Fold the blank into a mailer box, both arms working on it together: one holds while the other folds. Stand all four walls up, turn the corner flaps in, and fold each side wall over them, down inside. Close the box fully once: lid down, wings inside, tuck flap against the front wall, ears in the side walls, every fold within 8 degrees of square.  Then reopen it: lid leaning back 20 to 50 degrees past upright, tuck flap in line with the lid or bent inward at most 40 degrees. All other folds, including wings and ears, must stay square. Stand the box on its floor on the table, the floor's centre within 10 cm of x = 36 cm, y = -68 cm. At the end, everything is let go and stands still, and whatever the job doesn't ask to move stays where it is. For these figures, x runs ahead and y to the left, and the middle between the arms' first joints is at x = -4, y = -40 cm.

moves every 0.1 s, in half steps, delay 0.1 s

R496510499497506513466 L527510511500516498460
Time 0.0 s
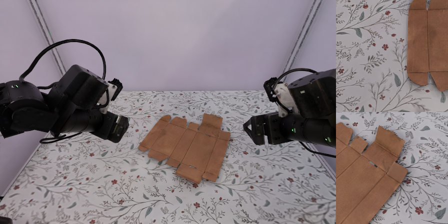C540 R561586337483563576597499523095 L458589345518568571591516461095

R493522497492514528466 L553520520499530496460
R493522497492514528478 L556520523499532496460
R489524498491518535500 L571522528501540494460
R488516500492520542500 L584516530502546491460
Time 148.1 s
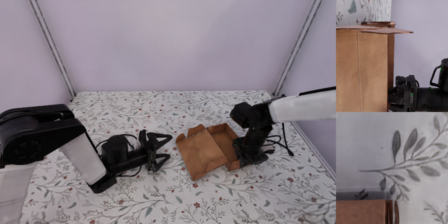C540 R563644342493600497530499405007 L499626351588511547509401506095

R495498505
R496498503
hold
hold
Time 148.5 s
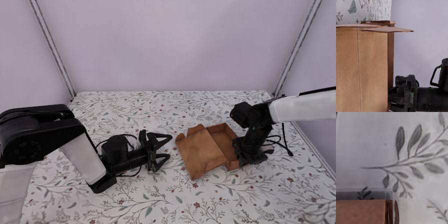C540 R563643342492600497530500405007 L499626351588511547509401506095

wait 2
R498502502 L512516498491500514500
L521534494483500528500
R498504502 L531542492479500537500
R500506502 L534544489478500541500
R500508500 L533542491481500539500
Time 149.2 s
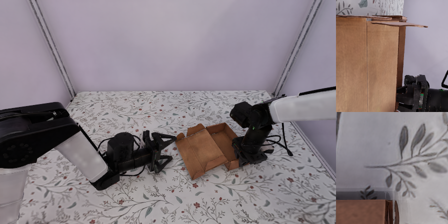C540 R562643343492600498530500405007 L503627350587521545517402512095

R500508500 L527538492485500536500
R502510498 L519532494488500531500
R501510496 L514524497494500520500
R503510495 L511518502498500513500
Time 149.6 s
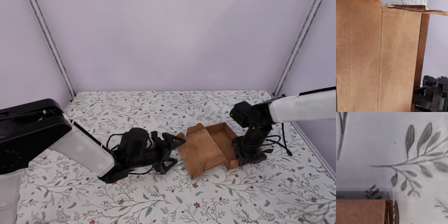C540 R562643343492600499530501405007 L509630349584534543529406519095

R503510493 L511512504503500505500
R503510493 L511512506
R503510493 L511518504
R503510493 L509528502
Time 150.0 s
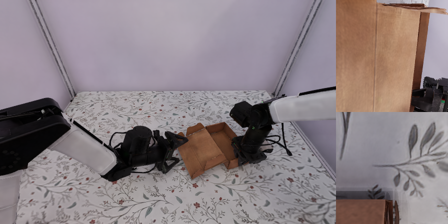C540 R562643343491600499530502405007 L511629350583535543530406518095

R503508493 L506536501499502506500
R503508493 L506540499499502506500
R503506495 L504532499499502506500
R503506495 L504524501
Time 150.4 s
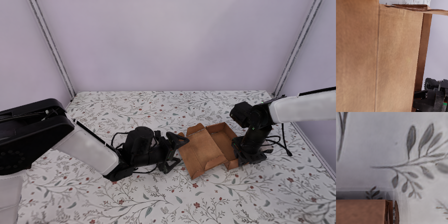C540 R562644343491600499530501405007 L511631350583536543531407519095

R501506496 L504518501
R501506496 L502518502
R501506496 L502522500
R501504496 L500520498
